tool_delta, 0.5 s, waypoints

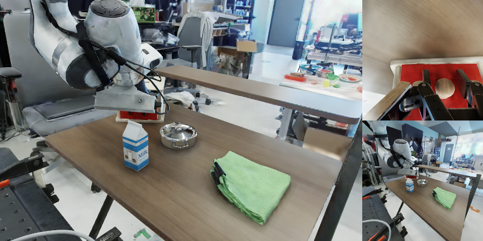R -120 277 675, 2 82 57, -100 -1 4, 40. Camera 321, 2 41 91, 100 -4 0

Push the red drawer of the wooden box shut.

R498498504500501499501
